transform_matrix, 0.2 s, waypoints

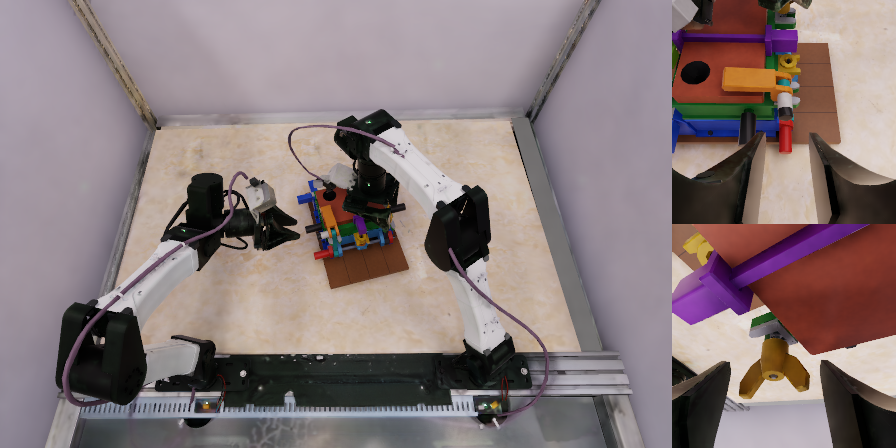R 327 -110 135, -9 -4 -100, 95 -30 -7, 66. L 270 96 180, 22 -94 -25, -97 -24 6, 32. Camera -159 -17 945, 49 3 -87, 0 -100 -3
right matrix: 0.300 0.950 -0.088 0.327 0.952 -0.304 -0.037 -0.110 -0.061 -0.072 -0.995 0.135; gripper: 0.066
left matrix: 0.114 -0.969 0.221 0.270 -0.230 -0.242 -0.943 0.096 0.967 0.056 -0.250 0.180; gripper: 0.032

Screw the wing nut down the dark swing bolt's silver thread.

right matrix: -0.074 0.996 -0.052 0.325 0.997 0.073 -0.010 -0.108 -0.006 -0.053 -0.999 0.143; gripper: 0.067
left matrix: 0.121 -0.969 0.215 0.270 -0.239 -0.238 -0.941 0.096 0.964 0.062 -0.260 0.180; gripper: 0.033
